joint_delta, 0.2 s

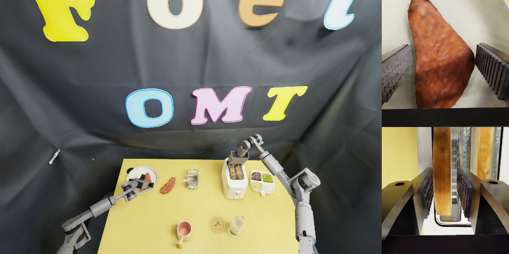R joints -20 59 48 -57 64 87 30, 665 -313 204, 24 0 -97, 0 -100 0, 23. L joints 40 78 -42 -70 -33 59 -42, 649 253 22, 52 -17 -84, -30 -95 1, 66. Camera -51 -6 1287, 70 -3 -71, -1 -100 3

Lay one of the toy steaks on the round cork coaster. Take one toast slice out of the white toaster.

R499499500494495500505485 L500500500500500500500485
